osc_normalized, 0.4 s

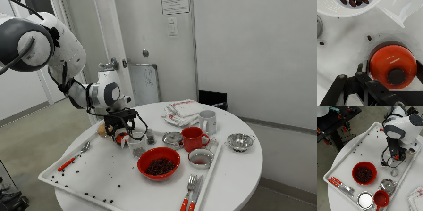R 675 148 33, -1 1 -100, -77 64 1, 68. Camera 120 -516 576, 72 55 -43, 54 -83 -14

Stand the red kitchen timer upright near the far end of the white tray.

[0.009, -0.001, -0.031, 0.000, 0.000, 0.000, 0.32]
